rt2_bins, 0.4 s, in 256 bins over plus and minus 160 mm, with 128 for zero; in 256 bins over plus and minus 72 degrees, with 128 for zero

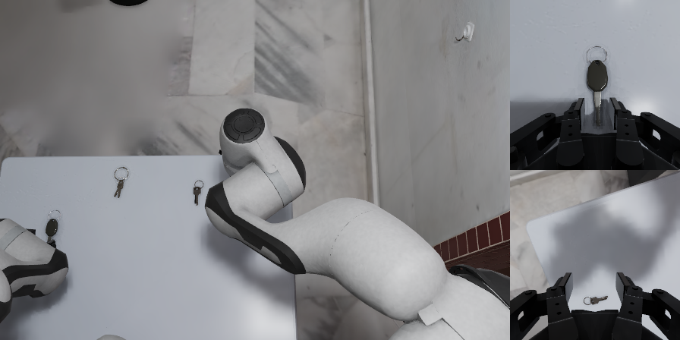R 438 22 190, -1 0 -100, -97 25 1, 50. L 312 535 34, 44 -2 -90, -5 -100 0, 30. Camera 126 -5 1239, 31 1 -95, 3 -100 0

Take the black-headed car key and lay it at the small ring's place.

0 128 128 128 128 128 128 104 122 128 144 128 128 128 45
